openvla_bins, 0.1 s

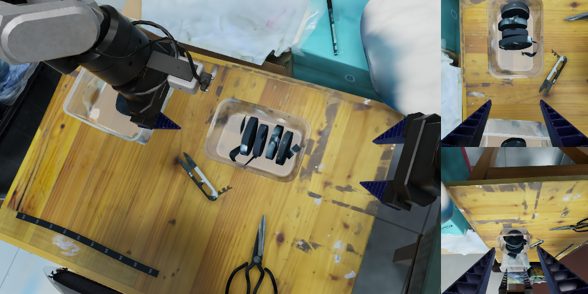R 226 24 724, -31 7 95, -34 92 -18, 65. L -60 -69 823, 52 37 77, -35 92 -20, 75. Camera 857, -18 -25 -95

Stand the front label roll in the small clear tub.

128 128 128 128 128 128 160 111 122 133 140 101 135 183
